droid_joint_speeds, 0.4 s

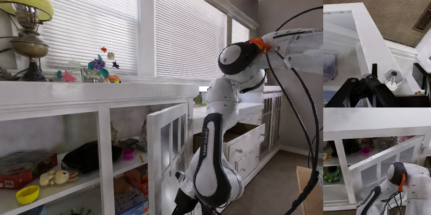R joints -22 73 23 -124 -5 210 -25, 495 120 -537, 33 33 -88, -25 93 25, 57. Camera 210 538 -28, 59 -80 -11, -81 -59 -1

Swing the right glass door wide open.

[-0.13, -0.55, 0.05, -0.51, 0.09, -0.06, 0.05, 0.44]
